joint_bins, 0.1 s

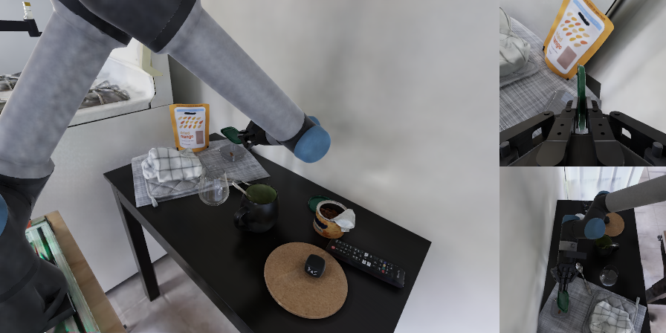R joints -200 -51 92 -97 -29 -165, 666 129 129, 5 91 -40, 81 20 55, 8. Camera 109 -445 515, 61 58 -54, 71 -70 5

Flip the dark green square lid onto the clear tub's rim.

128 131 127 128 130 91 0
